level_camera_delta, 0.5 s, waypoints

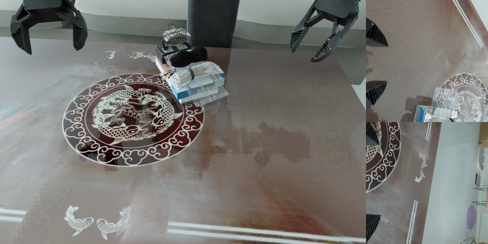R -277 302 453, 15 58 -80, -98 0 -18, 94. L 301 342 532, -48 79 -38, -62 0 78, 53. Camera 493, 0 75 66, 100 -1 0

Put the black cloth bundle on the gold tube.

done
